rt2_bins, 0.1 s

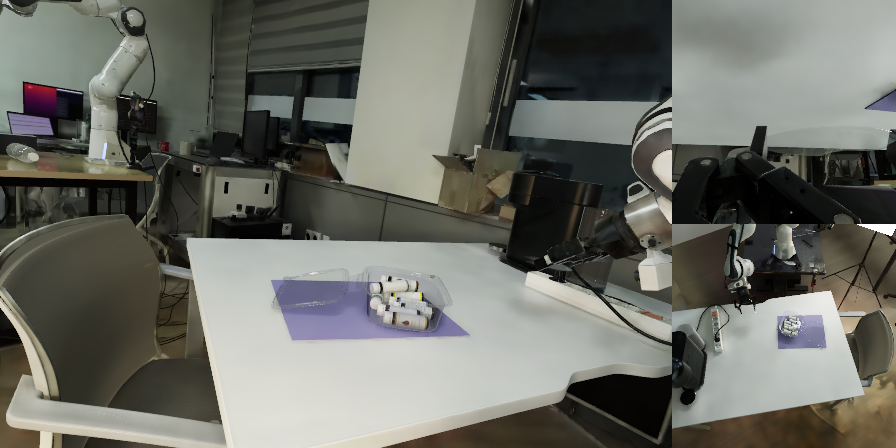R 577 -244 127, 73 21 -65, -26 97 1, 87. Camera -5 384 302, 94 -29 -20, -26 -96 13

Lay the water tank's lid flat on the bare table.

0 126 136 123 128 128 133 121
